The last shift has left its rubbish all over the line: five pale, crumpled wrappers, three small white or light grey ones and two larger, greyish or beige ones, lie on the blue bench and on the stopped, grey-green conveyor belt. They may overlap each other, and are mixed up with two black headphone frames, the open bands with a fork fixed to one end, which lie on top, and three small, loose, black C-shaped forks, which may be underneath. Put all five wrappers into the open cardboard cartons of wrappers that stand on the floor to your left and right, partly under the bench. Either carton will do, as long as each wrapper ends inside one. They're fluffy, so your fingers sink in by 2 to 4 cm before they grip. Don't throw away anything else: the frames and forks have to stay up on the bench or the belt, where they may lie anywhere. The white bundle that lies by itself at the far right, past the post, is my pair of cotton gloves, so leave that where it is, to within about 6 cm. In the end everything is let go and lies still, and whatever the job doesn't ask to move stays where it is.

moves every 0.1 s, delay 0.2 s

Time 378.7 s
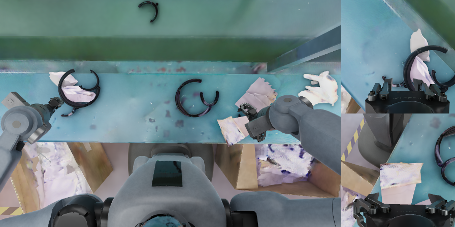C592 R569739230489598484456510589103e608588207 L390738250487598514571499570045e359646160

R503506497499498500500 L501510503
R503505498 L501508502
R502504499 L500507501
R501504499 L500506502
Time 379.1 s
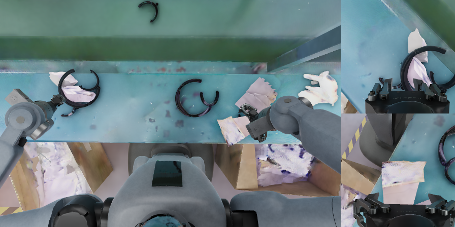C592 R571741229490598483455510588103e609589208 L390741252487598514571499571045e359646164

R501504498500499500500 L500506501499500499500
R501504498 L501506501
R501504498 L500506501
R501503499 L501504500
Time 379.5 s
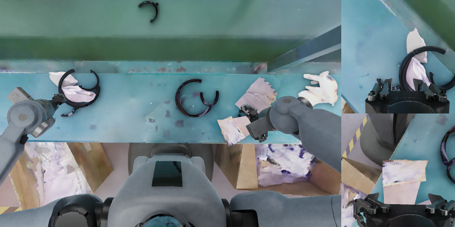C592 R571743229490598483453511588103e609590209 L391743253488598514571499570045e358646166

L499502500
L500502499
hold
hold
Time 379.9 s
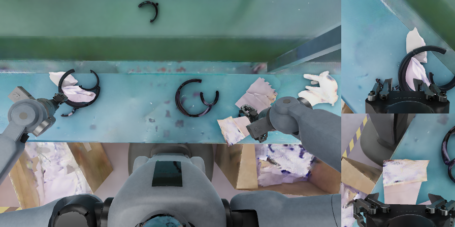C592 R572743228490598483453511588103e609591210 L391744253488598514571499570045e358646167

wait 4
R500510499500499501500 L498508501499499500495
R499520498 L497515502499499500495
R498523496 L496518501
R497521496 L496517501
R497520496 L497517501
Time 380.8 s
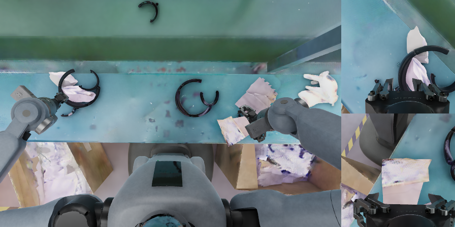C592 R572749228489598483453510588103e611595213 L390748254488598513570499571041e358646169

R497520496 L497516501
R497520496e508521510 L497516500
R497520496e508522509 L497516501
R498512498500500500460 L498510500499500500460
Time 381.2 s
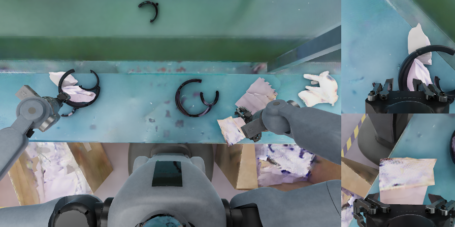C592 R571757226489598483453510587103e613602219 L389755255488598513570499571041e357646173

R499503499500500500460 L498503499499500500460
R499500501501500500460 L499500500500500500472
R499500501500500500460 L500500500500499500485
R499499500500500500460 L500500500500499500485
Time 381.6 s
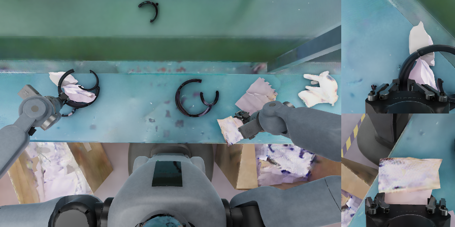C592 R570761225490598483453510588073e615607221 L389758255488599512570500571017e357646175

R499499500500500500460 L500500500500500500485
R499499500500500500460
R500489501 L500490500
R501478502 L500480500
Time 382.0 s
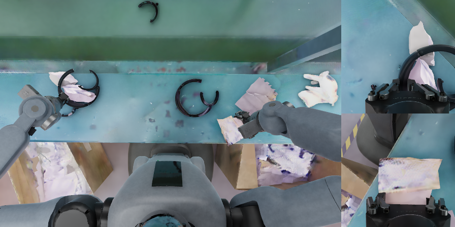C592 R570761226490598483453510588071e615605220 L389758255488599512570500571017e357646174

R501468503 L501470503
R501462503 L502466503
R502459504 L502462504e502508486
R502458504e495471461 L502460504e502509488
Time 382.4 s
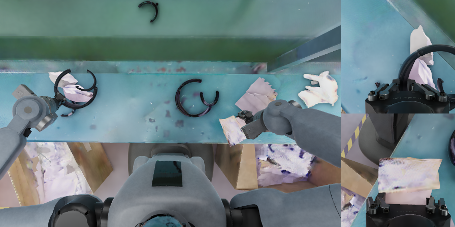C592 R571751226490598483453510588071e614599214 L388750254488599511570501572017e358646171

R501475503e499485474 L502476504
R499492502 L501492504
R500499498
hold
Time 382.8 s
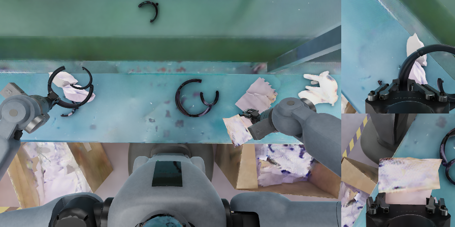C592 R572739228490598484453510588071e611589203 L389738255488599512570500571017e358648167

hold
R512500491500501500490 L515500501
R525500484501502499490 L529501502
R530500482501502499490 L537502502
R530499482501502499490 L537502500
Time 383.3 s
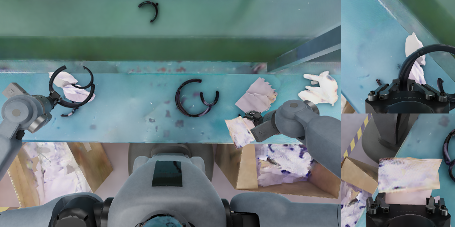C592 R575739226490598484453510588071e611588200 L392738255488598512569500572017e358648169

R531499482502503498490 L537502500
R531499482501503498490 L537502500
R530499481501502498490 L536503500
R532499483502502498490 L536503500
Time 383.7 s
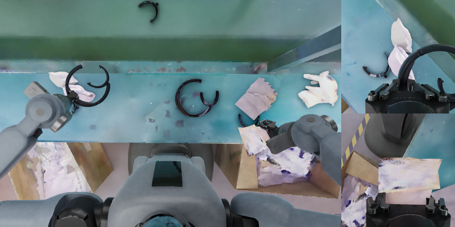C592 R588739216491599486457509590071e609583190 L409739256488598513570499572017e357647184

R532499483501503498490 L536503500
R533499483501503498490 L536502500
R533499483501503498490e497496486 L535506500
R534500483501503498490 L534509501
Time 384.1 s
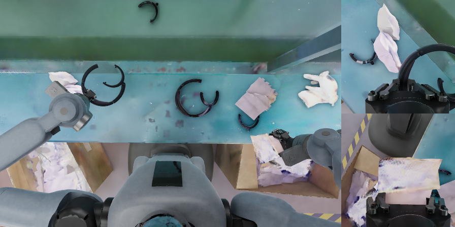C592 R599739210493599488459508591071e606580186 L422740256488598513570499572017e359647198

R533500484502502498490 L528516500
R534499483502503498490 L523521500
R534499483501503498490 L513526500
R535499483501502497490 L508528501
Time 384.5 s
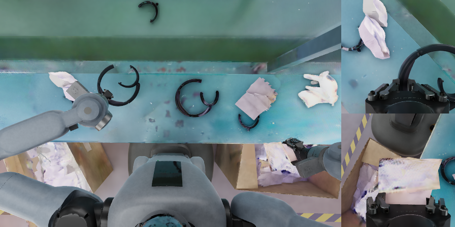C592 R612739202494599490462507592071e605579181 L435744256488598513570499571017e364648214

R534499483501502497490 L502529500
R533499482501503498490 L500529499
R534499483501503498490 L499518499499500501532
R534499482501503498490 L499506499499500501532
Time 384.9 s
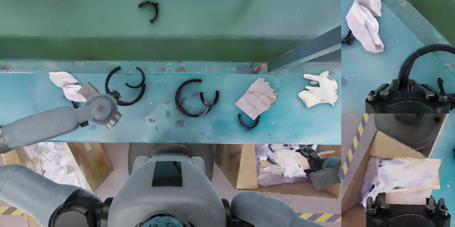C592 R626738193497600492466507594071e605579178 L439757256488599513570499571017e367652221

R534500482502502498490 L499500501500499500526
R534501482502502498490 L499500501500499500509
R533503482501503498490 Le501495502
R534504482501503497490e509508503 Le501495502
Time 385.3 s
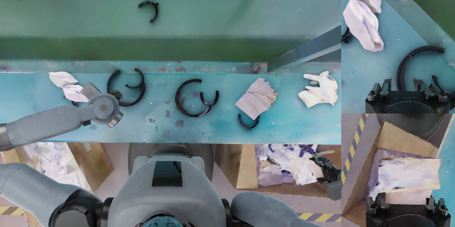C592 R637738186499600494468505595071e607580176 L438758256488599512570500571046e368653222

R533507483501503497490e511510504
R533509481501503497490
R532513482501502498490
R532515483501503497490
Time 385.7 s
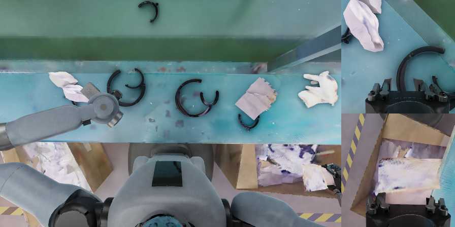C592 R650741178502600496473504596071e612585176 L438758256488599511570501571047e368652223

R529518485502503497490
R527521486502503498490
R524525487501503498490
R523527489501503497490
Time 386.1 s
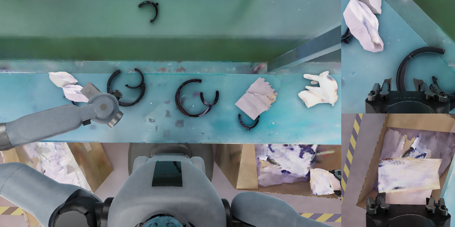C592 R661749171504600498477503597071e618593175 L438758256488599512570500571047e368652223

R518529491502503497490
R516531492502502497490e517529506
R513532494501502498490e516530508
R511533493501502498490
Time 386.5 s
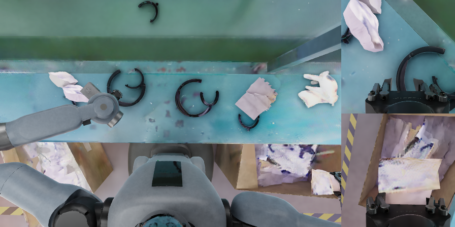C592 R668762168508600501481501598071e626604175 L438758256488599512570500571047e368652223

R509534495501502498490
R507534496501503498490
R506534500501502498490
R504534499501502498490
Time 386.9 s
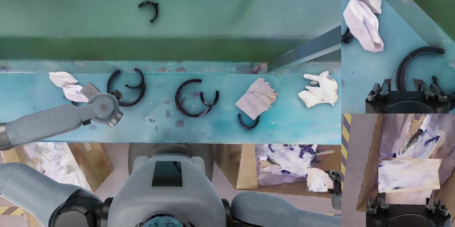C592 R671774166510599502484500599071e631616176 L438758256488599512570500571047e368652223

R504535500501502498490
R503535499501502498490
R504535500502502498490
R504535499501502498490
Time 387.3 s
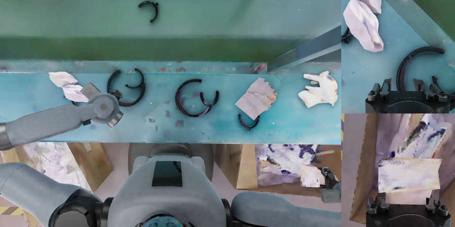C592 R671789166512599503488499599071e635629177 L438758256488599512570500571047e368652223

R505534499501502498490
R504534499
R505534498501502498490
R506534499501502497490
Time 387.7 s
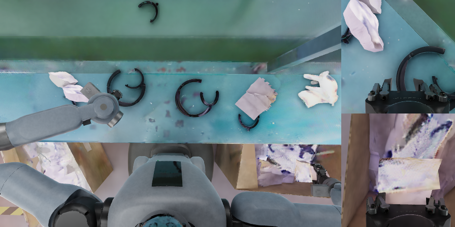C592 R672804166514599505491497600071e636643178 L438758256488599512570500571047e368652223

R505534498501501498490
R504535499501502498490
R506534498501502498490
R505534499501502498490e492536490
